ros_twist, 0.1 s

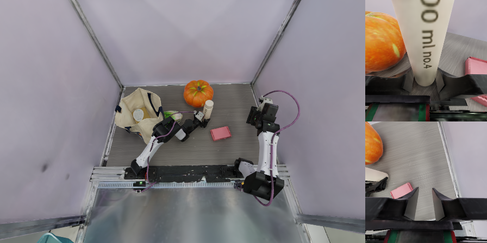R 269 -390 201, 74 -19 -65, -26 -97 -1, 39. L 395 -141 34, 66 -75 6, -75 -66 0, 59. Camera -170 16 951, 50 2 -87, -1 -100 -3

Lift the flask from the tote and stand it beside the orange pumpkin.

right_twist: {linear: {x: 0.000, y: 0.000, z: 0.000}, angular: {x: 0.00, y: 0.00, z: 0.00}}
right_gripper: {position: 0.040}
left_twist: {linear: {x: 0.000, y: 0.000, z: 0.006}, angular: {x: -0.03, y: -0.04, z: -0.05}}
left_gripper: {position: 0.052}
